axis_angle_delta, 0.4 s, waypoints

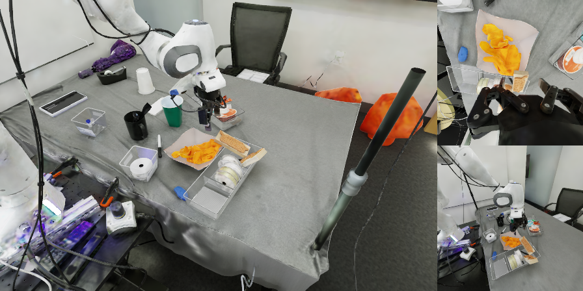R 507 -321 151, 2 -13 -99, 99 11 0, 84. Camera -128 -672 717, 65 34 -68, 46 -89 0

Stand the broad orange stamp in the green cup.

position: 0.7 -0.8 -0.9; rotation: -0.33 -0.86 -0.39 1.1
